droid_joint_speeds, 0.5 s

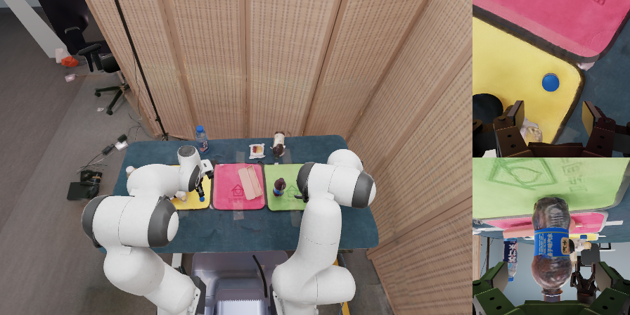R joints -1 35 -33 -125 75 86 -26, 466 -304 105, 22 91 -35, -97 23 1, 85. L joints -29 1 22 -147 0 148 11, 443 194 129, 0 1 -100, -90 -45 0, 57. Camera -116 -26 1214, 57 3 -82, 1 -100 -2

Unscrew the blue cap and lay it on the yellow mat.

[0.00, 0.00, 0.00, 0.00, 0.00, 0.00, 0.00, 0.00, 0.00, 0.00, 0.00, 0.00, 0.00, 0.00, 0.00, 0.33]
